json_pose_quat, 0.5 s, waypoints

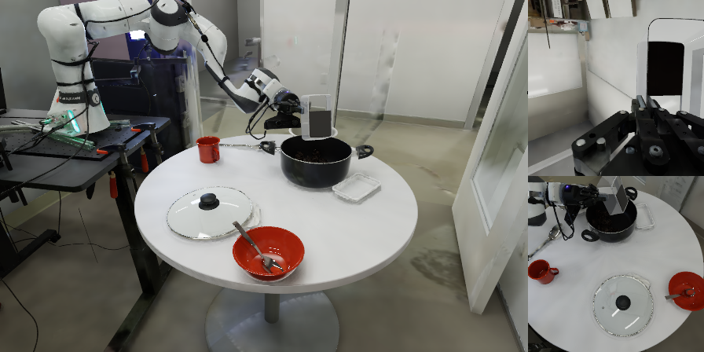R 776 33 242, 45 -89 10, 89 45 -4, 3. Camera 838 -971 549, -16 86 -48, 98 19 0
{"arm": {"position": [0.776, 0.033, 0.242], "rotation": [0.623, 0.342, 0.579, -0.399], "gripper": 0.003}}

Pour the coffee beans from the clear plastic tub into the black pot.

{"arm": {"position": [0.773, 0.032, 0.241], "rotation": [0.618, 0.347, 0.582, -0.399], "gripper": 0.000}}
